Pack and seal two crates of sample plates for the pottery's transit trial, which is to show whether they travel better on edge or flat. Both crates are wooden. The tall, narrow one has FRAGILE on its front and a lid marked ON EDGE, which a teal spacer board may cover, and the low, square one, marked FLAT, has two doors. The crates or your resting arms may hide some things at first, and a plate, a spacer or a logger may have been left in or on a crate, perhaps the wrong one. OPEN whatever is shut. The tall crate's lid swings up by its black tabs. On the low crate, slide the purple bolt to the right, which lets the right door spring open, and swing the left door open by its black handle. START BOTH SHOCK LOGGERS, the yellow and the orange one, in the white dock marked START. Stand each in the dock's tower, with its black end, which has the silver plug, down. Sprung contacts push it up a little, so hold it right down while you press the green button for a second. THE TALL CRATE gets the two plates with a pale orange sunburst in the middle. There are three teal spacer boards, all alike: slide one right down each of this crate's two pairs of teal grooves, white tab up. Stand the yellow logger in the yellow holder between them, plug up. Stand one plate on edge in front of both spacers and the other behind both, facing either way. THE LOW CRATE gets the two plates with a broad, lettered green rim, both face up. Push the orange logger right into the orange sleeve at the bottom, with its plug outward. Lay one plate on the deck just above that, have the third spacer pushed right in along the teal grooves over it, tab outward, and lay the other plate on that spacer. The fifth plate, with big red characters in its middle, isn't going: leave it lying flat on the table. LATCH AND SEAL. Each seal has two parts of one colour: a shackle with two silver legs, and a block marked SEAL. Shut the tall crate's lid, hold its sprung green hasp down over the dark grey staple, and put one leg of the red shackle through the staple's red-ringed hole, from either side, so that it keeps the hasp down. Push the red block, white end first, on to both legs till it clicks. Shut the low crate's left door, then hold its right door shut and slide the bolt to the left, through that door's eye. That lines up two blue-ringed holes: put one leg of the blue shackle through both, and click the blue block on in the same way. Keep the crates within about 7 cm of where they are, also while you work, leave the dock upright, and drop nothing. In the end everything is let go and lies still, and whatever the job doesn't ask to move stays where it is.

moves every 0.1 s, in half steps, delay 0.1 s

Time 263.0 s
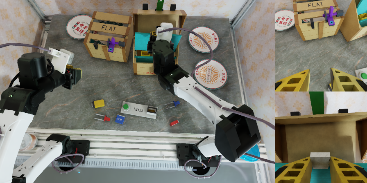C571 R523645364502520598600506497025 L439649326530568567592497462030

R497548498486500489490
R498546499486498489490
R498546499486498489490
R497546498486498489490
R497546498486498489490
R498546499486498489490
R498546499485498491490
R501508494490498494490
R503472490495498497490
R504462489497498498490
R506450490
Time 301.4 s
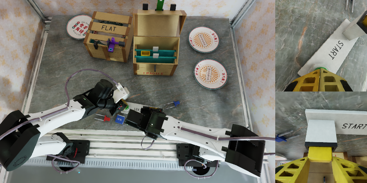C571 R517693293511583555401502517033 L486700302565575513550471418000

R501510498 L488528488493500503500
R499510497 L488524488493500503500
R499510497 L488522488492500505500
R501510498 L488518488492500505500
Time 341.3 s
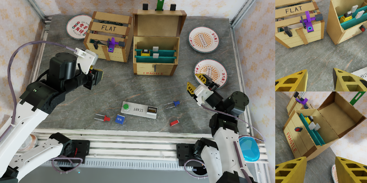C571 R557663319439511579555434552041 L459650326535568565588499453037

R537516504466520529500 L461498500506504494500
R539520505463522531500 L484496504505504496500
R536522506460522532500 L505500510502504497500
R536528506459522534500 L505506515
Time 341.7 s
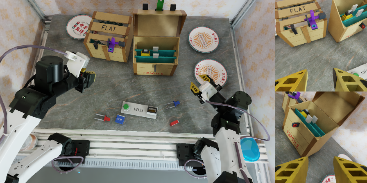C571 R562666320446517582567450555037 L453649323537566566587500451037

R537530504458524535495 L504504516
R537532504459524536495 L503504518
R537530504459524536500 L503504518
R537528504462524536500 L501502517
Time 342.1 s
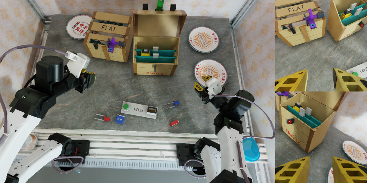C571 R567670320452525584580472554033 L453650323538567564587499450037

R538526502462526536500 L501496514
R537526501462526536500 L501492510507500497500
R537528501464526537500 L501494505
R536528503465526535500 L501496503
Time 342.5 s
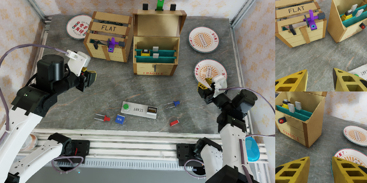C571 R573674321458532585589495546033 L453650325538565565587499450037

R534528502465528535494
R534526502465528535494 L498496499
R537524501467530536500
R538526502467530536500
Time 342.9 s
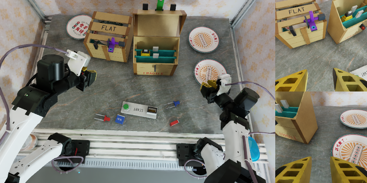C571 R577678321464540584593516532027 L453650325539565566587499450037

R537526501467530536500
R537526501468530534500
R537526501469530535500
R535526500469532535500
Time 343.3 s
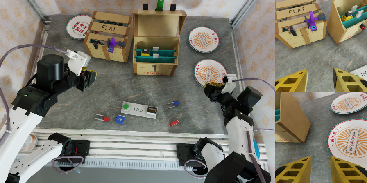C571 R583682321469548582592535514027 L453650326539565566587499450037

R535526500469532535500
R535524500469532535500
R537526501470532534500
R536526498470534534500
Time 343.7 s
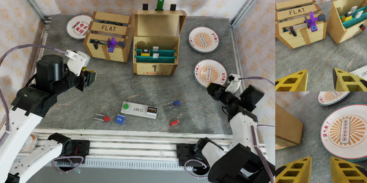C571 R588686321473555579586550494027 L453650325539564566587499450037

R534528497470534534500
R534528497469534535500
R534528497469534535500
R534528497470536534500
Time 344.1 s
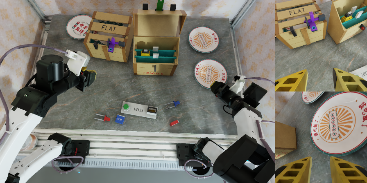C571 R593690322477563574575560472027 L453650325539564566587499450037

R533528496470536534500
R533530496470536534500
R533530496470536534500
R533530496470536534500
